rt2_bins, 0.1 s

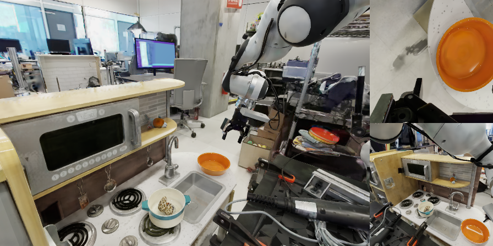R 575 -352 204, 10 29 -95, 56 77 29, 88. Camera 241 404 604, 60 -71 -37, -76 -65 4

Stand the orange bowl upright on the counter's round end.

0 128 128 128 128 128 128 1
